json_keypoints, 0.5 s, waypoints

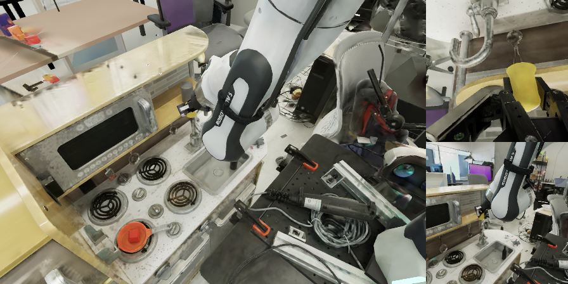R 649 38 277, 65 -11 -75, 18 98 2, 32. Camera 204 388 755, 46 -47 -75, -71 -70 0
{"arm": {"points": [571.1, 50.6, 367.0, 644.5, 12.1, 276.4, 654.0, 63.4, 277.2]}}

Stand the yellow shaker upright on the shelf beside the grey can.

{"arm": {"points": [605.6, 70.2, 380.2, 684.1, 58.6, 289.6, 684.5, 78.8, 289.7]}}
